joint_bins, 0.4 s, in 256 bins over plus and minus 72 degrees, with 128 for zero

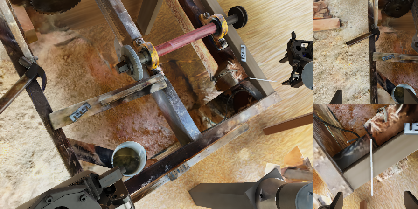R joints -109 -92 -124 -53 90 -75, 369 -509 88, 1 1 -100, 84 -55 0, 88. L joints -44 -53 -110 -84 69 41, 376 309 426, 50 2 -86, 0 -100 -2, 88. Camera 371 275 857, 13 -35 -93, -49 -84 25

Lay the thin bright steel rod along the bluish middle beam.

128 128 128 128 128 128 255 128 128 128 128 128 128 255
